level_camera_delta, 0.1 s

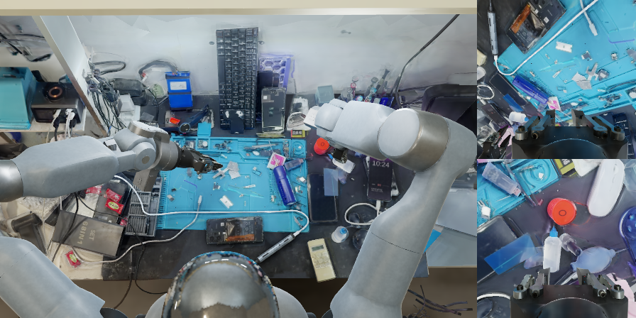R 335 1183 500, 34 93 10, 49 -27 83, 41. L -49 1100 436, 59 78 20, -69 35 63, 25. Camera 1269, 1 93 38, 100 -1 0

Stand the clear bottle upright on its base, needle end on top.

R499501496500500501501 L500500500500500500501
